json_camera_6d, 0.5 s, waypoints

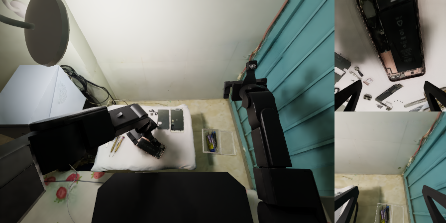R 288 -111 599, 7 -47 88, 99 -6 -11, 99. L -119 118 760, -2 48 88, -73 59 -34, 91. Base. Camera 778, 0 -49 -87
{"right": {"position": [0.288, -0.111, 0.599], "rotation": [-0.111, -0.878, -0.465, 0.991, -0.065, -0.115], "gripper": 0.099}, "left": {"position": [-0.119, 0.118, 0.760], "rotation": [0.680, 0.650, -0.339, -0.733, 0.588, -0.343], "gripper": 0.091}, "base": [0.000, 0.000, 0.000]}

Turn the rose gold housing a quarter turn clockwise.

{"right": {"position": [0.288, -0.111, 0.599], "rotation": [-0.111, -0.877, -0.467, 0.991, -0.065, -0.115], "gripper": 0.099}, "left": {"position": [-0.100, 0.155, 0.745], "rotation": [0.864, 0.447, -0.232, -0.503, 0.748, -0.434], "gripper": 0.100}, "base": [0.000, 0.000, 0.000]}
